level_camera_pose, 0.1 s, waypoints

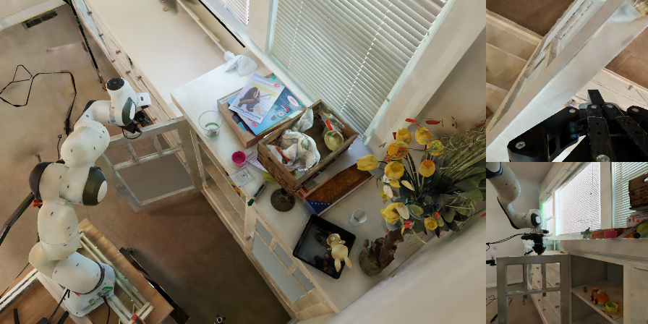R -467 1369 891, 5 99 11, -89 -1 46, 0. Camera 1245, 0 89 45, 100 0 0
R383842473505599511411499546000

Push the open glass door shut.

R384843473507599512412500547000
